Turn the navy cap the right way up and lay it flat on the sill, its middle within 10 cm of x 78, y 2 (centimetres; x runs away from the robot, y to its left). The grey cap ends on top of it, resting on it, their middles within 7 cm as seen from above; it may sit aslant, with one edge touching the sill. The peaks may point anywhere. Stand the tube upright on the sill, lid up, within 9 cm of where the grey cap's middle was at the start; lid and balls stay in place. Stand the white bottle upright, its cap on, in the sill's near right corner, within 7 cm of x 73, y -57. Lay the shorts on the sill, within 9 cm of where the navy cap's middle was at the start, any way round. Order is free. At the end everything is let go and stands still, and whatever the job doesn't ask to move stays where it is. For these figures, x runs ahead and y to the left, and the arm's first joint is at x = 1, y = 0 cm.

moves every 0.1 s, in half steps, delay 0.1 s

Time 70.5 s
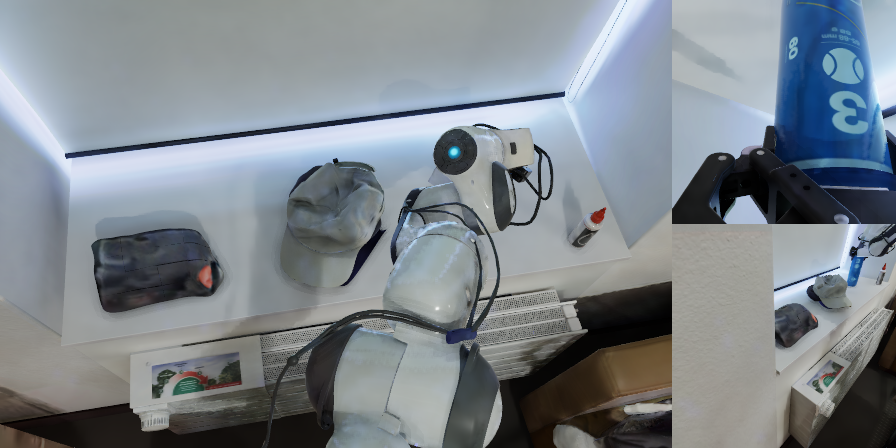C563 R593747415547575547429500571073e525665282

hold
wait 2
R500502497500500500514
R500502497500500500514
R500502497500500500514
R499502498500500500509
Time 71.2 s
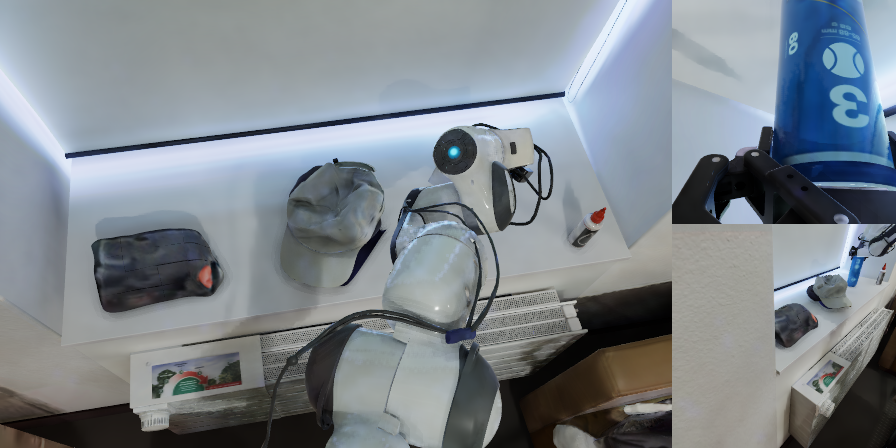C563 R593747415547574547429500571087e525665282

R496502498
R496502498
hold
hold
hold
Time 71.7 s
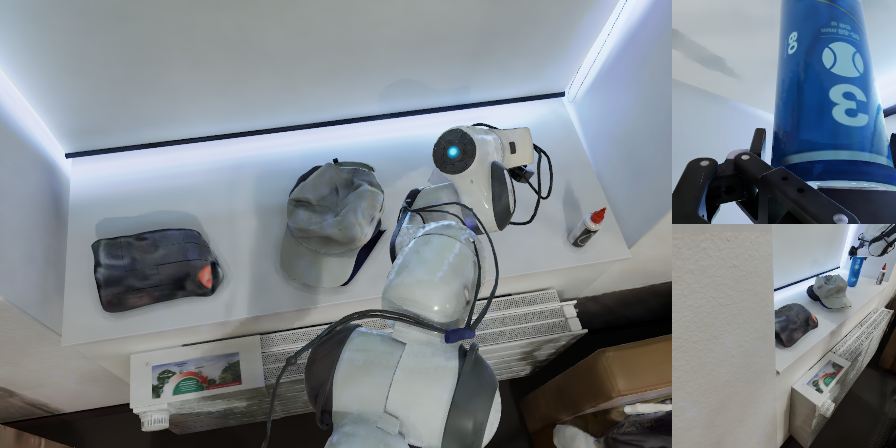C563 R593747415547574547429501571087e524665282

hold
hold
R493488490
R486476485
R466446465
R448420449
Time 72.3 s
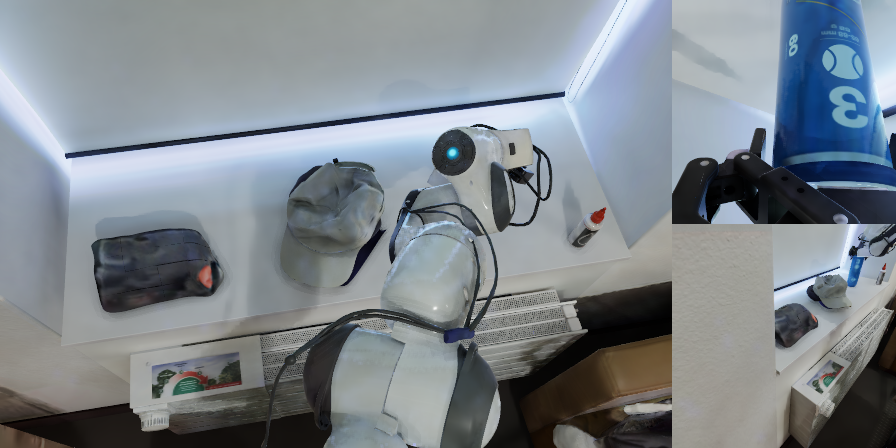C563 R592746415547574547429500571087e523661280

R434398430
R424386417
R427394415
R435408414
R450438428
